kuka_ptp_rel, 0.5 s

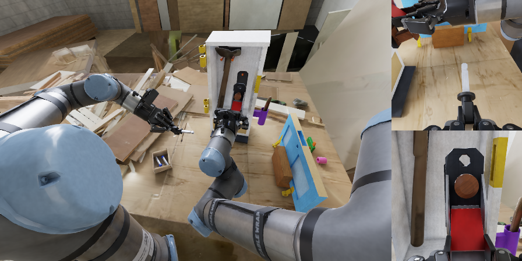R joints -29 -114 -119 18 19 33, 599 -25 263, 95 -23 -19, -23 -97 2, 40. L joints -63 -97 -98 -109 51 137, 492 218 254, -10 -76 -64, -99 13 0, 13. Camera 73 6 734, 65 19 -74, 17 -98 -10

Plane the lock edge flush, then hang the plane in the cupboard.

R: PTP_REL {A1 -7.94, A2 -7.71, A3 12.54, A4 4.27, A5 7.14, A6 -9.18}
R: GRIP(0.0)
L: PTP_REL {A1 0.05, A2 -0.03, A3 0.06, A4 -0.05, A5 0.03, A6 0.07}
L: GRIP(0.0)
